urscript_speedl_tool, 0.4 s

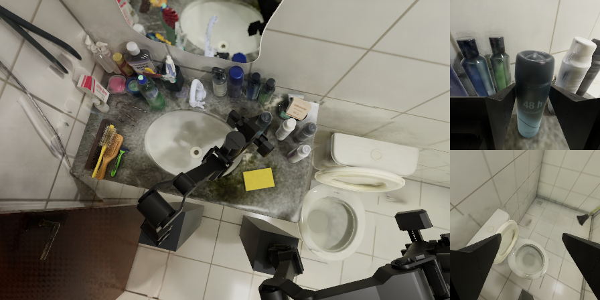R 511 647 -105, 73 66 19, 26 -1 -96, 86. L 131 816 263, 68 25 68, 71 -2 -70, 39. Camera 927, 0 98 20, 100 0 0

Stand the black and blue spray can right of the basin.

speedl(in_tool([0.000, 0.000, 0.000, 0.00, 0.00, 0.00]), a=5) # right
rq_move(0) # right
speedl(in_tool([-0.001, 0.001, 0.000, -0.01, 0.00, 0.00]), a=5) # left
rq_move(67) # left
